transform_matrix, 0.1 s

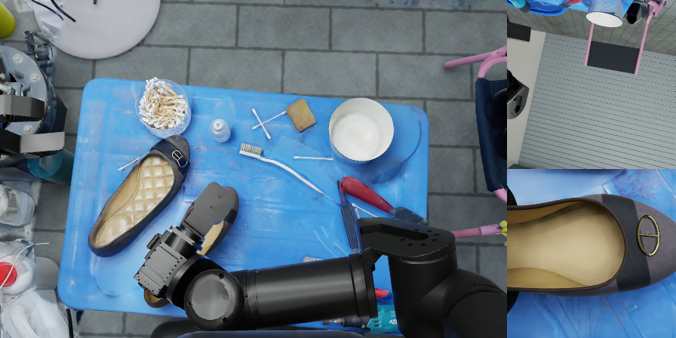R 210 117 33, 4 6 -100, -64 -76 -7, 59. L 389 234 288, 0 -100 -4, 17 -4 98, 94. Camera 171 -3 1089, 17 -1 -98, -7 -100 0
right matrix: 0.767 -0.641 0.042 0.210 -0.642 -0.764 0.057 0.117 -0.004 -0.071 -0.997 0.033; gripper: 0.059
left matrix: 0.985 0.173 0.003 0.389 0.010 -0.039 -0.999 0.234 -0.172 0.984 -0.040 0.288; gripper: 0.094

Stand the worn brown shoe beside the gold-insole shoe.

right matrix: 0.767 -0.640 0.040 0.209 -0.641 -0.765 0.053 0.116 -0.003 -0.067 -0.998 0.024; gripper: 0.017
left matrix: 0.985 0.172 0.003 0.389 0.010 -0.041 -0.999 0.234 -0.172 0.984 -0.042 0.288
